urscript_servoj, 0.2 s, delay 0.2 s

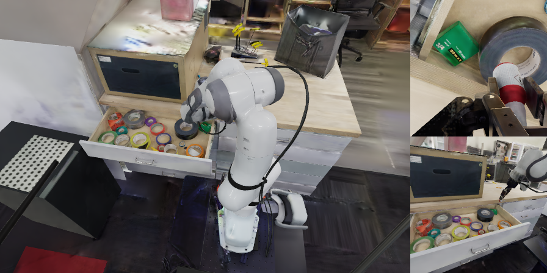R joints 47 7 -18 -144 4 171 -3, 484 263 56, 30 16 -94, -46 89 0, 26. Camera -397 102 973, 63 9 -77, 14 -99 0
servoj([0.8223, 0.1149, -0.3120, -2.5204, 0.0780, 2.9861, -0.0510])
rq_move(176)

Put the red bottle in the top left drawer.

servoj([0.6411, 0.3968, -0.0602, -2.5138, 0.2016, 3.2720, -0.1209])
rq_move(255)
